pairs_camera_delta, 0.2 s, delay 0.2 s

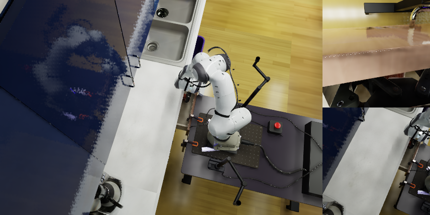R 209 -78 2017, -12 53 84, -24 81 -54, 88. Camera 1711, 0 -37 -93

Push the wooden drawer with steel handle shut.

position x=+13 y=-42 z=-72 rotation rx=-1.4 ry=+1.3 rz=-0.9
